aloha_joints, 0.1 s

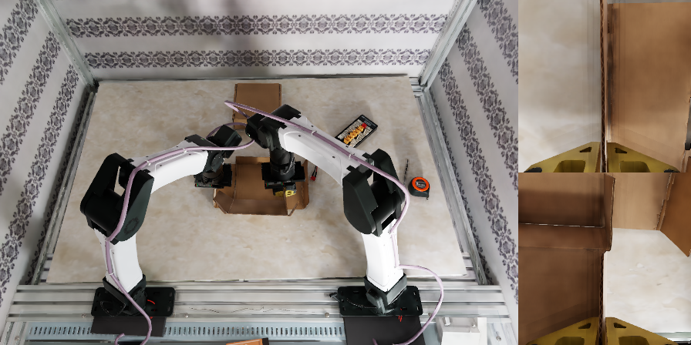R joints 40 115 99 -84 -4 37, 250 -73 117, -17 -6 -98, 6 -100 6, 1. L joints -31 108 71 -43 -9 -31, 325 119 41, 24 6 -97, -2 -100 -7, 1. Camera -179 -23 966, 50 1 -87, 0 -100 -2
[-0.546, 1.890, 1.238, -0.747, -0.165, -0.548, 0.01, 0.694, 2.013, 1.730, -1.465, -0.067, 0.639, 0.01]

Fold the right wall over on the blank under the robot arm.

[-0.543, 1.887, 1.236, -0.727, -0.164, -0.550, 0.00, 0.685, 2.006, 1.723, -1.423, -0.048, 0.651, 0.00]
